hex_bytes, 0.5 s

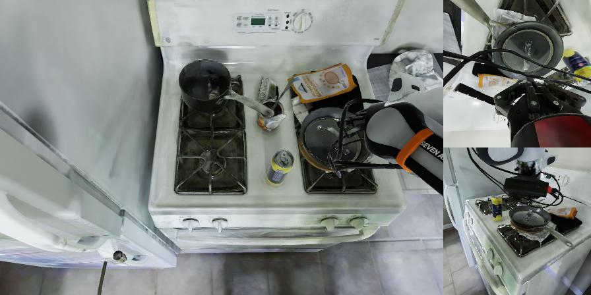R 329 669 405, -30 86 42, -81 1 -59, 3. Camera 833, 0 90 44, 100 0 0

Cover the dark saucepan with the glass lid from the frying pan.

9577F09757D28457CE737
